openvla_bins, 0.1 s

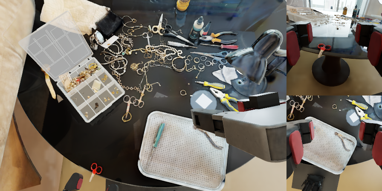R 203 42 524, -9 0 100, 98 -17 9, 106. L -152 276 627, 27 -86 43, 96 24 -12, 106. Camera 753, 3 -30 -95

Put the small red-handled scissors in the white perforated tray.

128 128 128 128 128 128 255 126 131 132 130 127 134 255
